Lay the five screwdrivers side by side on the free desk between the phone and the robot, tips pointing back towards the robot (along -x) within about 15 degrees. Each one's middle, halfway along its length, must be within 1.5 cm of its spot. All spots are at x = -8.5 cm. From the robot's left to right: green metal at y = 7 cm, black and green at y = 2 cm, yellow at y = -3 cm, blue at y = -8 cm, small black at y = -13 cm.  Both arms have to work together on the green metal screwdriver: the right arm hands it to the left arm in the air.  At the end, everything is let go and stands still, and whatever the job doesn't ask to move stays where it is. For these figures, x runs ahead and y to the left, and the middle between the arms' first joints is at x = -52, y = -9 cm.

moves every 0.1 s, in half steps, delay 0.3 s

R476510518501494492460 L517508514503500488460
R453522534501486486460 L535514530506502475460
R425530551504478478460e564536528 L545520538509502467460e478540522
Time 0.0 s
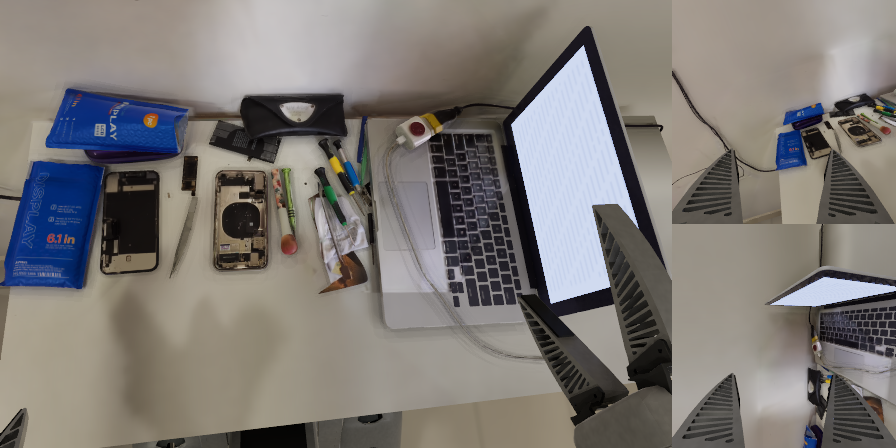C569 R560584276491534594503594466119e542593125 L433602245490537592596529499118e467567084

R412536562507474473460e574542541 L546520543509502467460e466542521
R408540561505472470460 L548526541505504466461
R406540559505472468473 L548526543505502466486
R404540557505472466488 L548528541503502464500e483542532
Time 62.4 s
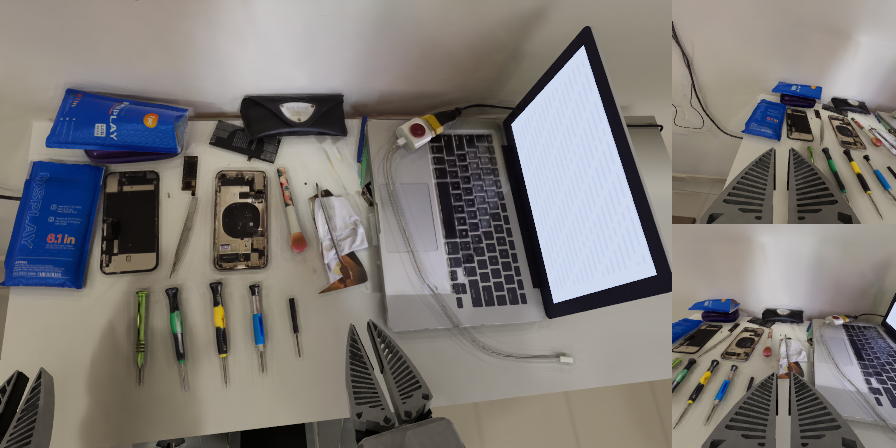C569 R525630265479549584597500524015e575591116 L439629252499546589598483510017e439577091

done
